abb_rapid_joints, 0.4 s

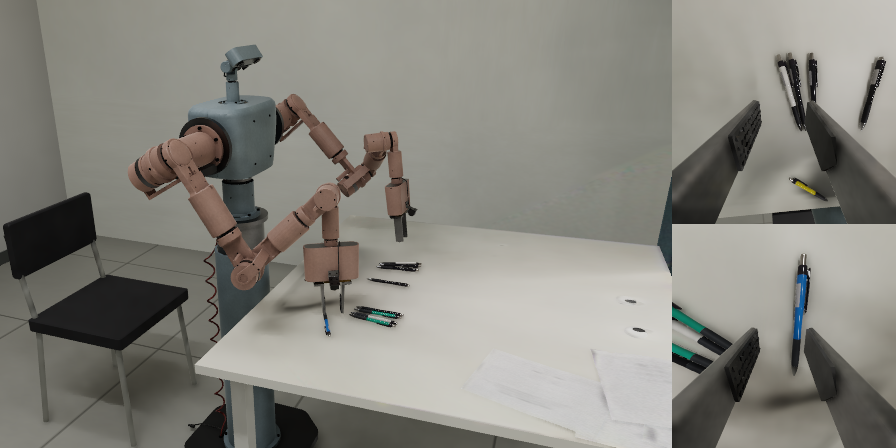R joints -59 93 74 -102 -2 131 75, 414 -244 45, 7 -11 -99, -88 -48 -1, 42. L joints -132 -88 138 -100 -32 116 -59, 488 226 100, 14 -8 -99, -1 -100 8, 42. Camera 944 -1676 852, -32 88 -34, 94 34 0
T_ROB_R: MoveAbsJ [-59.0,93.0,73.7,-102.5,-2.2,131.1,75.4], vmax, fine, tool0;
T_ROB_R: g_MoveTo 42.5;
T_ROB_L: MoveAbsJ [-131.7,-88.3,137.8,-100.0,-31.9,115.9,-59.1], vmax, fine, tool0;
T_ROB_L: g_MoveTo 42.1;

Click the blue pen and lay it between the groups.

T_ROB_R: MoveAbsJ [-62.0,91.8,73.5,-104.7,-2.4,130.3,76.6], vmax, fine, tool0;
T_ROB_R: g_MoveTo 25.6;
T_ROB_L: MoveAbsJ [-131.6,-87.7,137.3,-100.1,-32.3,115.6,-58.5], vmax, fine, tool0;
T_ROB_L: g_MoveTo 41.7;
